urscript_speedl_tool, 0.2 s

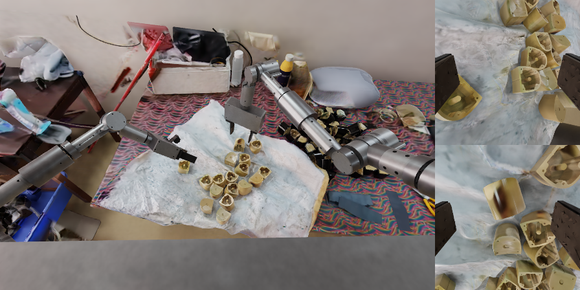R 103 689 553, 0 100 -1, 86 0 -52, 78. L -112 677 438, 73 68 4, 52 -52 -68, 78. Base. Camera 798, 0 81 59, 100 0 0

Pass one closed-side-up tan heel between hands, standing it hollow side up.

speedl(in_tool([-0.008, 0.002, 0.026, -0.02, -0.06, -0.22]), a=5) # right
rq_move(56) # right
speedl(in_tool([0.001, -0.008, -0.002, -0.02, 0.02, -0.08]), a=5) # left
rq_move(0) # left
set_base([0.000, 0.000, 0.00])
